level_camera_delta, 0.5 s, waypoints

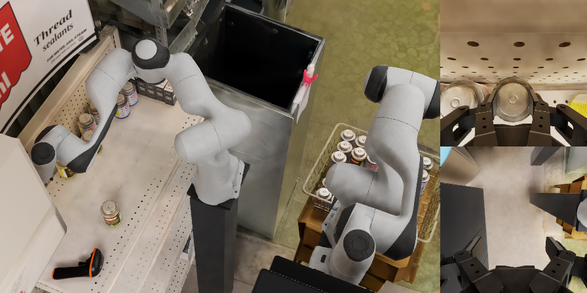R 306 1452 503, 0 100 2, 39 -1 92, 85. L -649 1661 946, -37 91 16, 38 -1 92, 41. Camera 1762, 0 83 56, 100 0 0

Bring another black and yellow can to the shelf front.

L522481492500501500485
